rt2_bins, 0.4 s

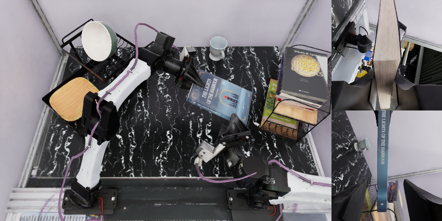R 186 -176 281, 95 32 2, 7 -27 96, 60. L 325 -99 286, -29 -92 -25, 10 -29 95, 18. Camera -172 10 975, 50 1 -86, 1 -100 -1

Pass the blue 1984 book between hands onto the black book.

0 152 138 128 128 129 127 79 128 128 128 128 128 128 255
